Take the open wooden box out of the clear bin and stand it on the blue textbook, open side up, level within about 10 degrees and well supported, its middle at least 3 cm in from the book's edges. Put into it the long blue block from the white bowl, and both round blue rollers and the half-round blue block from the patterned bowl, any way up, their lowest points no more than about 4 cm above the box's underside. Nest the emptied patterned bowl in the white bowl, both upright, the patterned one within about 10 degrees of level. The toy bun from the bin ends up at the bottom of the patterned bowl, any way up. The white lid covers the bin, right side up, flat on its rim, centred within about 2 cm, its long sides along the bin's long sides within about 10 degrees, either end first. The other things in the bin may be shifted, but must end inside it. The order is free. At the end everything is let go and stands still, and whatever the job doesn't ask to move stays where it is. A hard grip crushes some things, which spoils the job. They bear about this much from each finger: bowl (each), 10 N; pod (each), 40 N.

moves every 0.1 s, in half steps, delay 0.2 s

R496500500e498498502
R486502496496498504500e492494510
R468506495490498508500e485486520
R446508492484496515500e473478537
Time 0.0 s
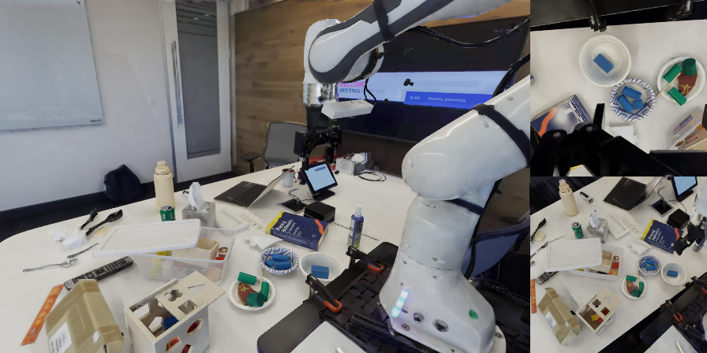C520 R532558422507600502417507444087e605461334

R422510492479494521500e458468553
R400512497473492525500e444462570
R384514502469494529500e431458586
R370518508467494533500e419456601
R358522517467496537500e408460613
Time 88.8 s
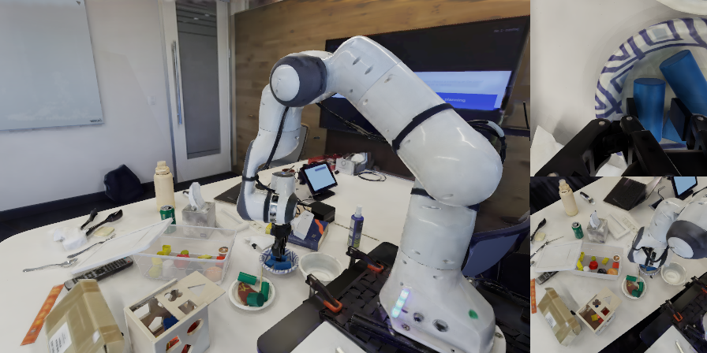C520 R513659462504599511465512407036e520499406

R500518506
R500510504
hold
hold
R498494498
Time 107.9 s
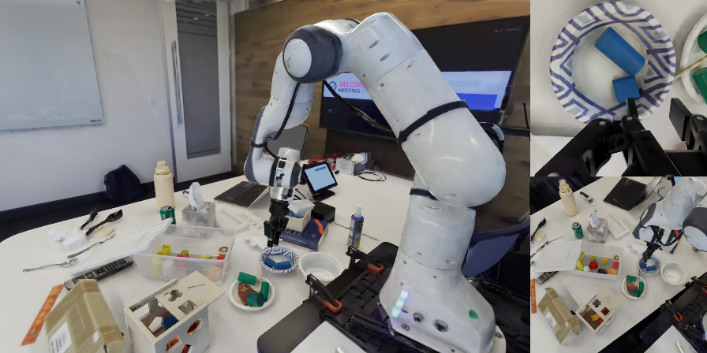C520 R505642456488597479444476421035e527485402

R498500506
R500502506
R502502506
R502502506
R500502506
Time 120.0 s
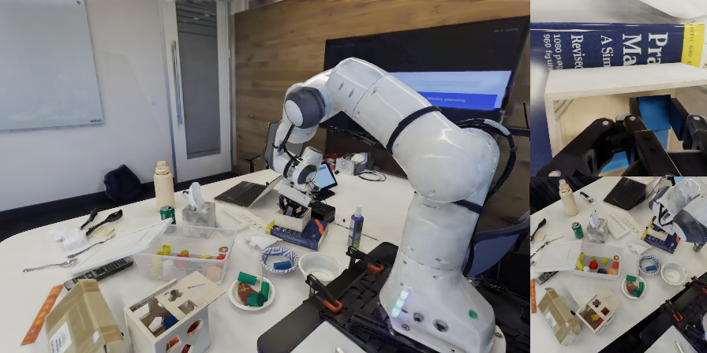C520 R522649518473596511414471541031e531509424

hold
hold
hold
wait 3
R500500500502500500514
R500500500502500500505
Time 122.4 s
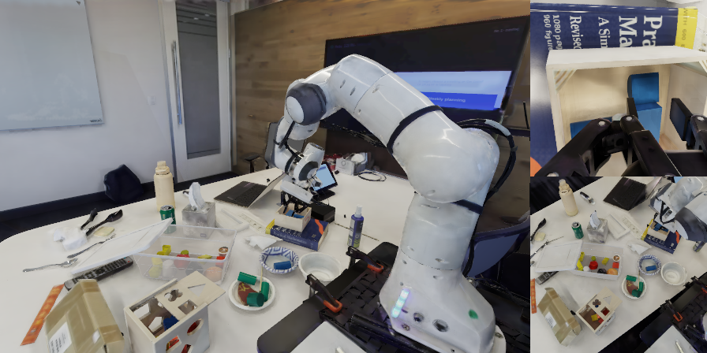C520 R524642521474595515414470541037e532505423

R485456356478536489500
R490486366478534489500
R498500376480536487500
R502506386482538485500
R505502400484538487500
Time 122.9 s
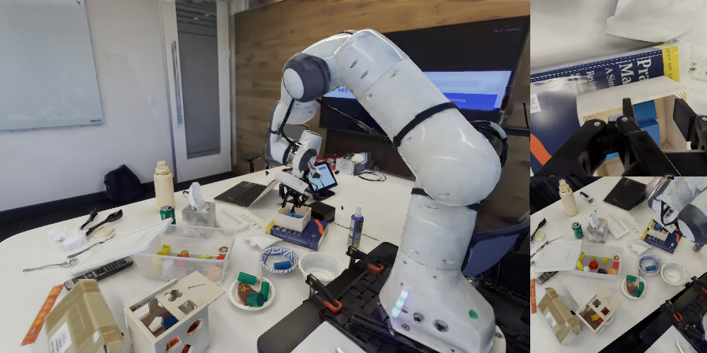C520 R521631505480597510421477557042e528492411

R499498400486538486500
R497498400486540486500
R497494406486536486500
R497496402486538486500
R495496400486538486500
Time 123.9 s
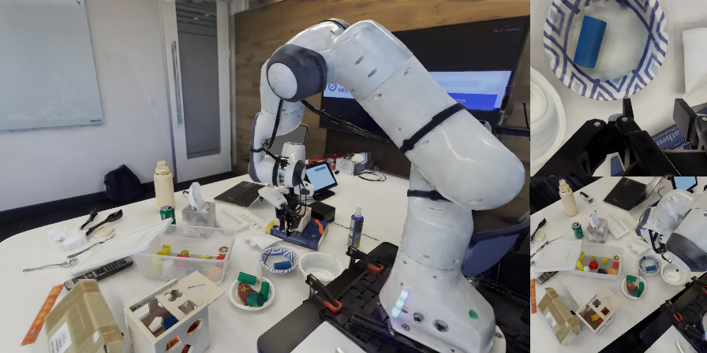C520 R517639471496600499450499586042e517490393

R502490440488524492500
R502488448488522494500
R502488452488522494500
R501486454490520494500
R501486458492518494500
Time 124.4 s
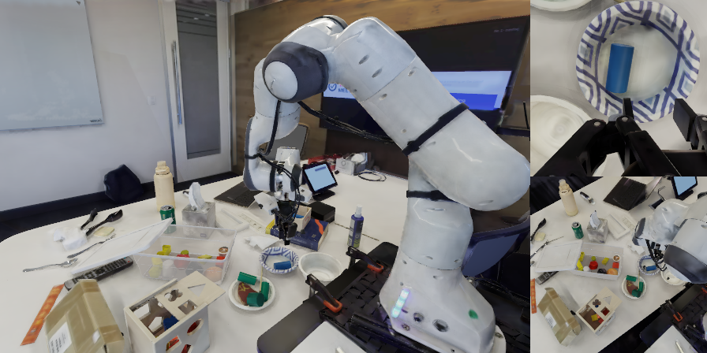C520 R516642461500600494463505593042e515490387

R501484462492514494500
R501484466492514494500
R501484468492514496500
R501486468492514496500
R503484472492512496500
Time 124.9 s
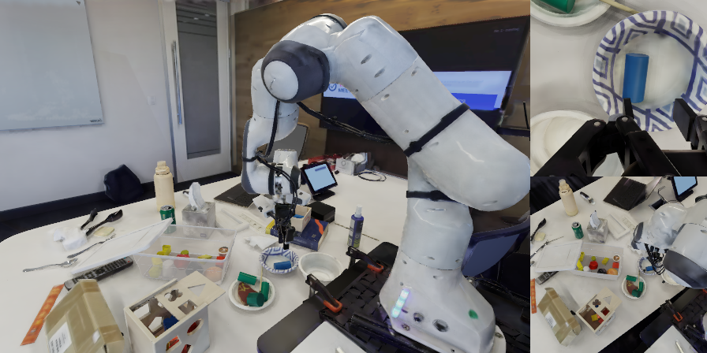C520 R515643456502600492469508595042e514490385

R503484478494510496500
R503482482494508496500
R504482486494506498500
R504482486494506498500
R504482488494506498500
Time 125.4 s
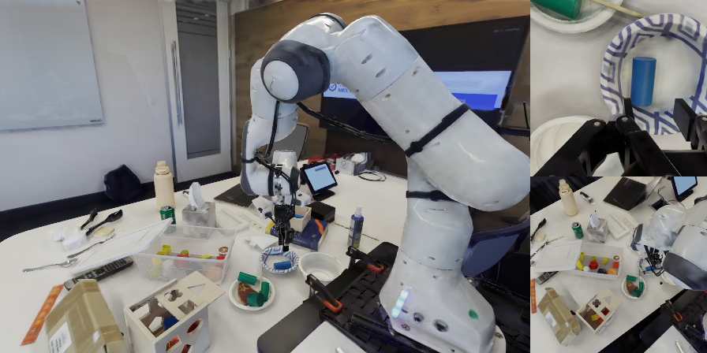C520 R515643453502600490473510596042e514490383

R502482490496504498500
R500486490
R498490492
R500496494
R500498498
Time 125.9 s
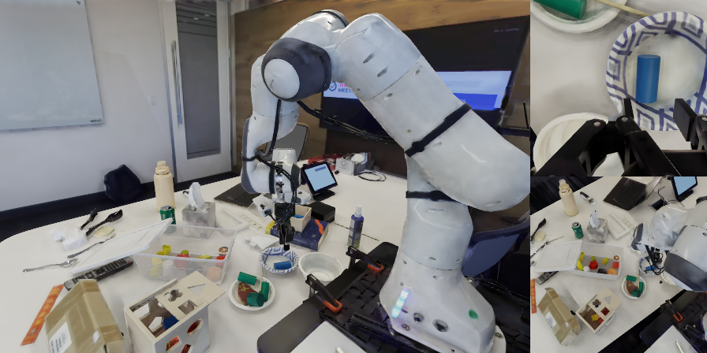C520 R515641452503599488475512596042e514489383

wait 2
R500502504
R500502504
R500502504
R500502504
R500502504
R500502504
R500502504
R500502504
R500502504
R500502504
R500502504
R500502504
R500502504
R496530506
R494558508
R494558508
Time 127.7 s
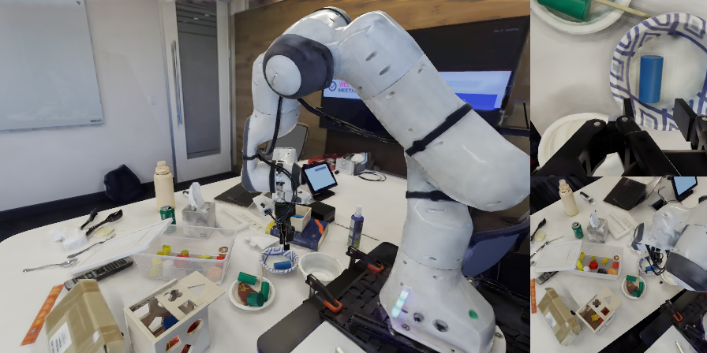C520 R515640451503599488475513596042e515488383

R496570510
R496574510
R496562508
R496560506
R498554504
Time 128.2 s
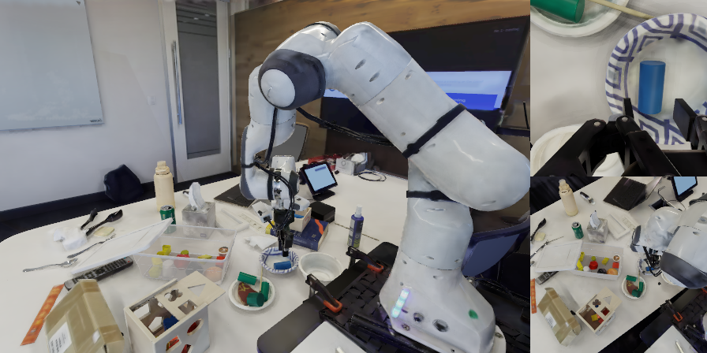C520 R515648452503599486475514596042e512494386

R496550504
R498540504
R498536504
R498534502
R498534502
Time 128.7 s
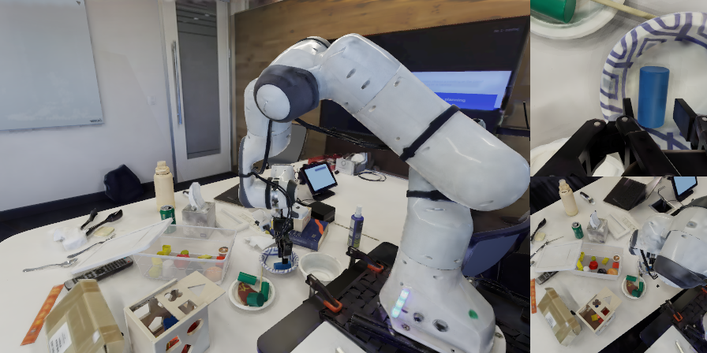C520 R515655452504599486475514596042e510499388

R498534500
R500536502
R500534502
R500528502
R500522502
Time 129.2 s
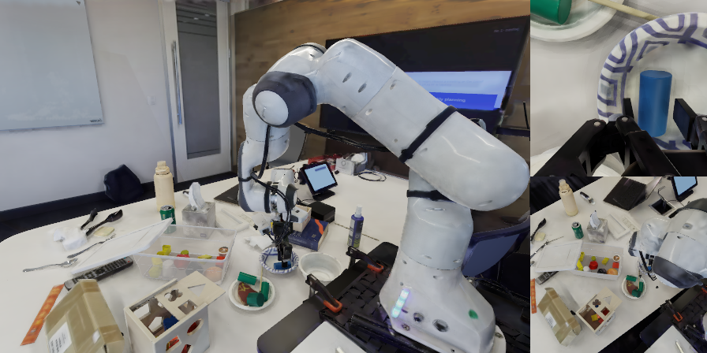C520 R515659451504599486475514596042e509502389

R500518502
R498516502
R500514500
R502510500
R502504502
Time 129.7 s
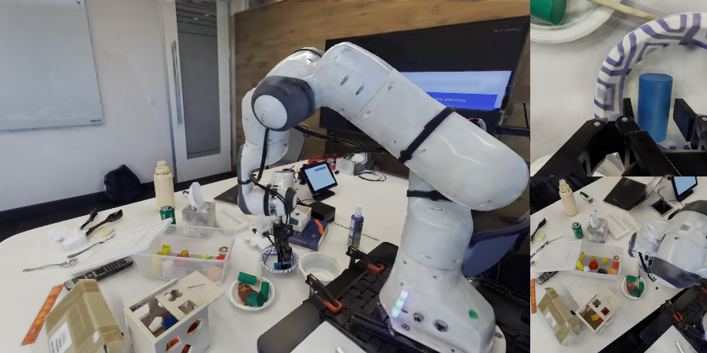C520 R514661451503599487475513596042e509504390

R500500502
hold
hold
hold
hold
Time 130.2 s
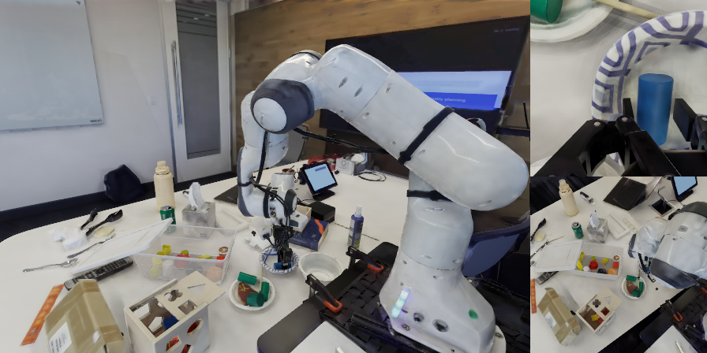C520 R515662452503599488475512596042e508505390

R500498498500500500460
R500498498500500500460
R500498498500500500461
R500498498500500500470
R500498498500500500471
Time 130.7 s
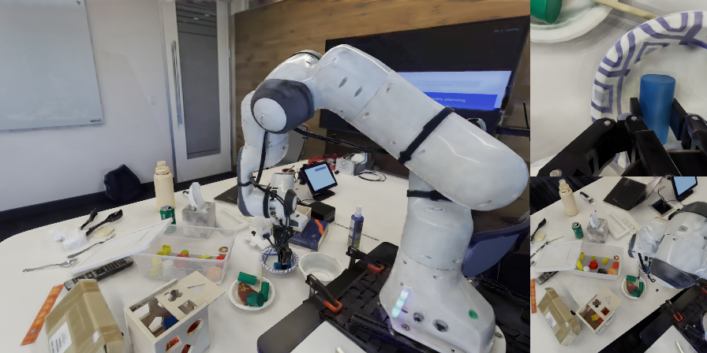C520 R515662452503599488475512596029e508505390

R500498498500500500471
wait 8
R500476498
R500456500
R500426500
R502404500
R513394528494512500490
R522394553488526500490
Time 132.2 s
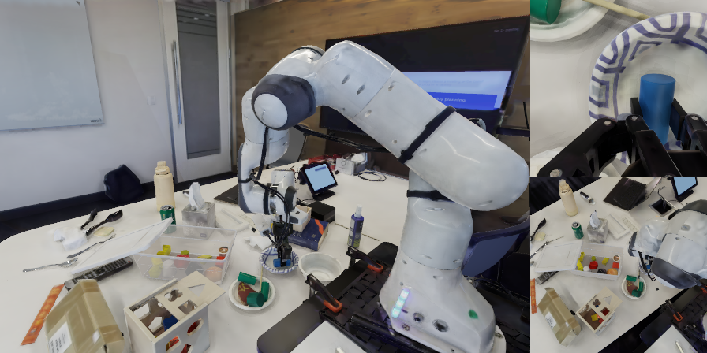C520 R514658453503599490474510596029e509502389

R530416573484532501490
R535438583482534501490
R531462587482534501490
R520480567486526498490
R518486569486526496490
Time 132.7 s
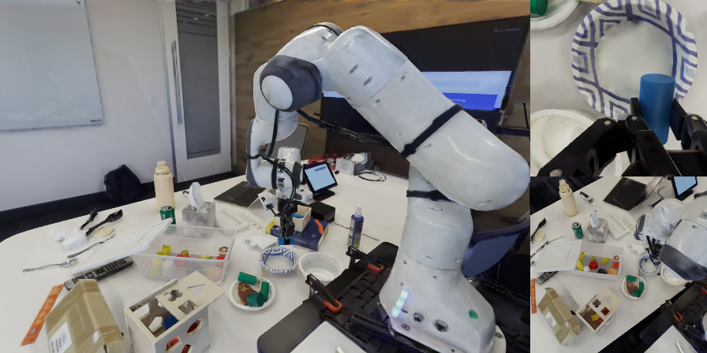C520 R518642465499599486486514598029e514494391

R518488573486526494490
R521488585486528492490
R520494571488522492490
R524496575488524492490
R527496579486526492490
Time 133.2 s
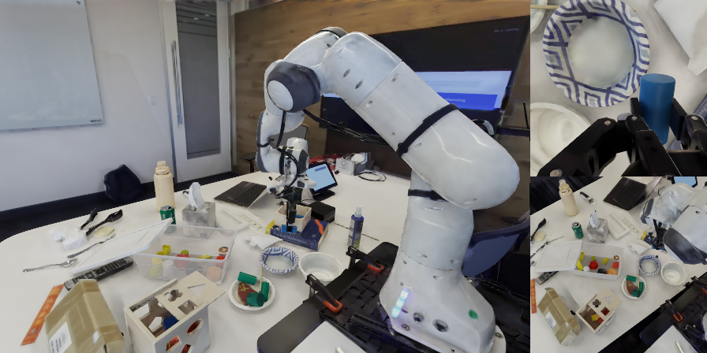C520 R521637478494598481502520598029e519495401

R529492587484528491490
R524496571486522490490
R524494575486522490490
R524494577486524490490
R527494581484526491490
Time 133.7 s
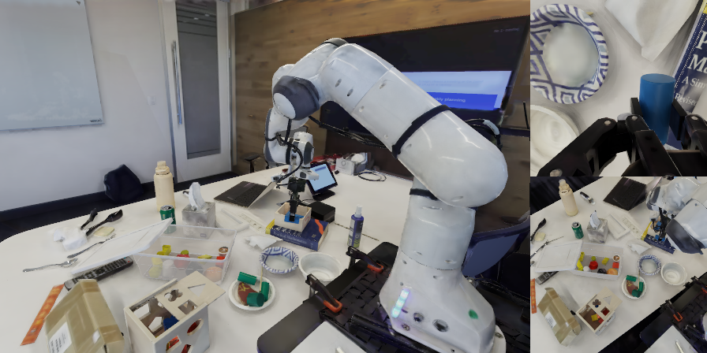C520 R525634492489597477516525596029e523500411

R524498567486522490490
R524500561486518490490
R522504549486516490490
R515504544486514488490
R513506536488512488490
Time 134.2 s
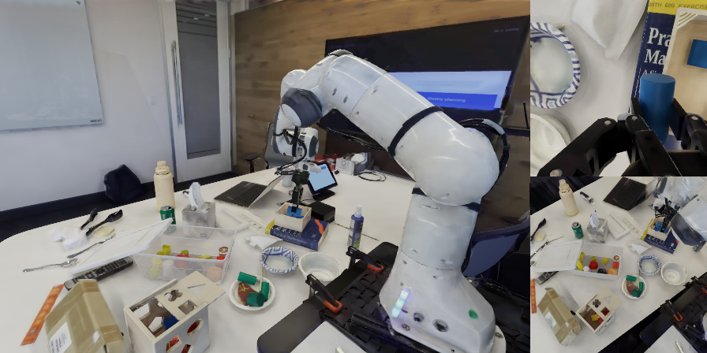C520 R529631505484595475529529591029e528505420

R513508530488510488490
R511508522488508488490
R511510516488508490490
R510510514488508490490
R512510512490506490490
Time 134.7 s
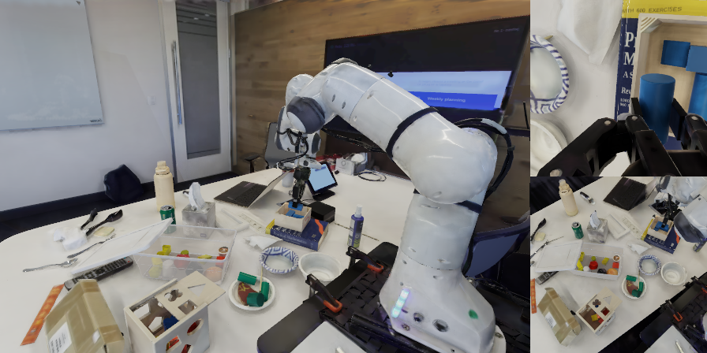C520 R530629512483595473535531588029e532509425

R510510512490506490490
R508510506490504490490
R506512498490504490490
R504512494490502490490
R504514490490502490490
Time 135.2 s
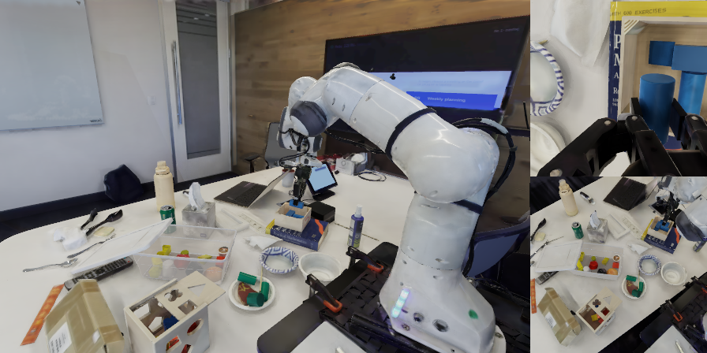C520 R531629516482595473538532587029e535511427

R504514490490500490490
R504514490490500490490
R504512492492500492490
R504510496496500494490
R504504498
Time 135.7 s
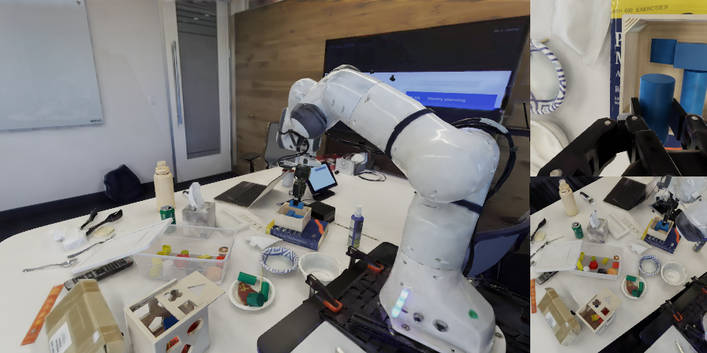C520 R532630515484594470539534585029e535513428

R502500500
R500496500
R500494500
R500494500
hold
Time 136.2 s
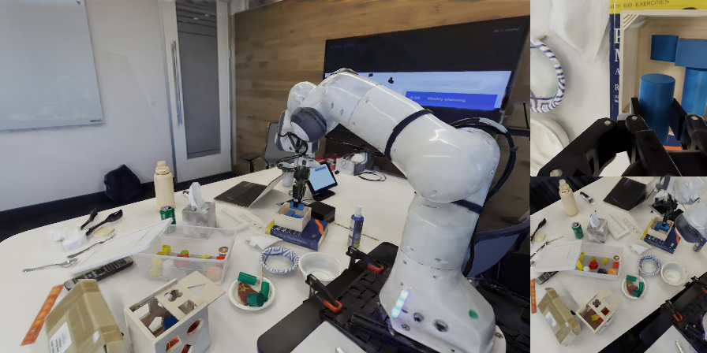C520 R532631515486594469540534585029e535515429

hold
R498498496
R498498496
R498498496
R498498496
R498498496
R498498496
R498498496
R498498496
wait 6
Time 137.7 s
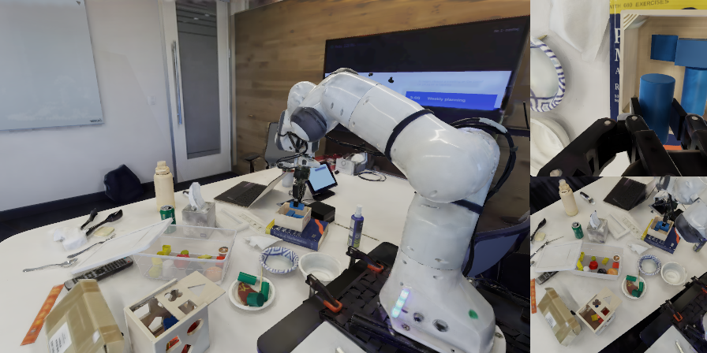C520 R532631515486594469540534585029e535515429

hold
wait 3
R498524504
R496544506500502500490
R498562502
R502574502
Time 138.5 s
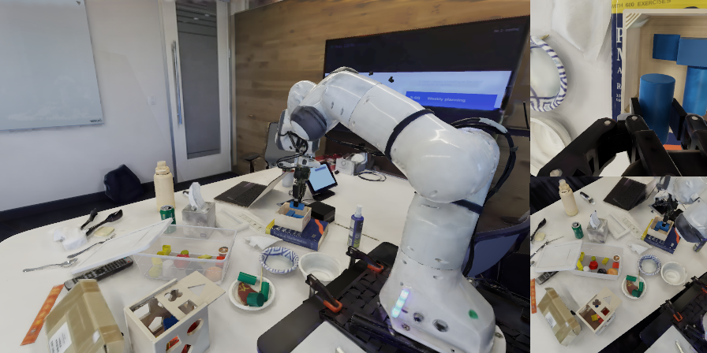C520 R532631514485594468540535585029e535514428

R504564506
R506560508
R504552512
R504548514
R504540514
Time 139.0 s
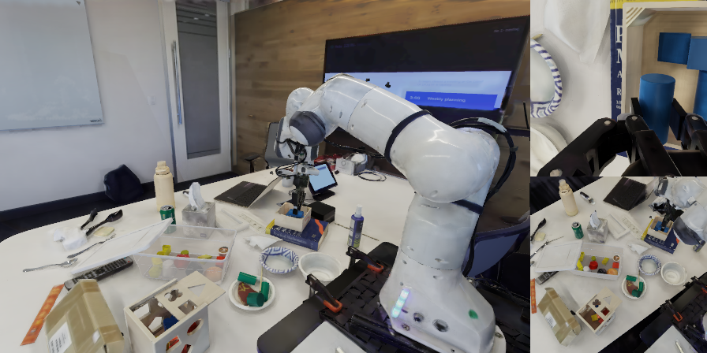C520 R532639512486593467541535584029e534518429

R503538516
R503536518
R501538518
R503540518
R501540520
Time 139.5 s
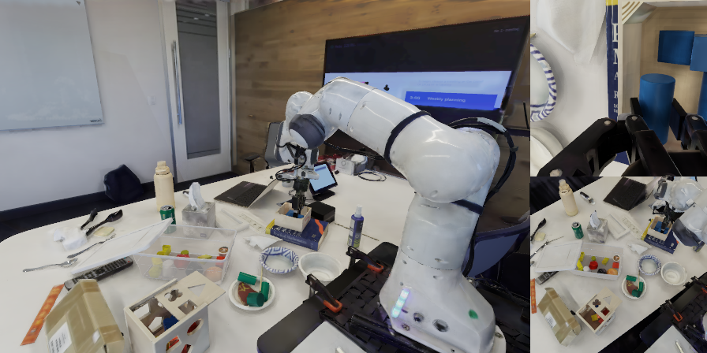C520 R532643511486594467541535584029e534520429

R501536520
R501530522
R501526522
R499522524
R499522524
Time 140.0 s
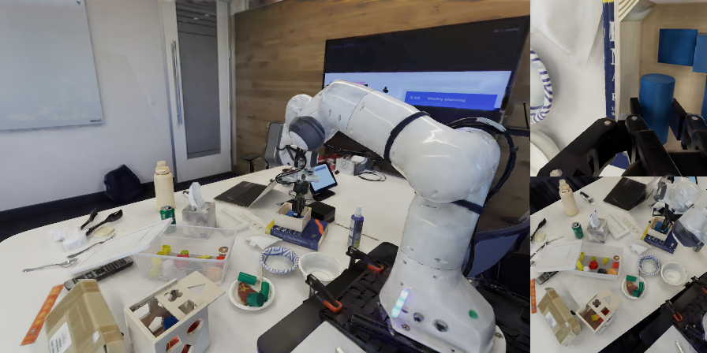C520 R532645510486594467541535584029e534521430

R499522522
R501522522
R501520520
R501514516
R498506510
R496500504
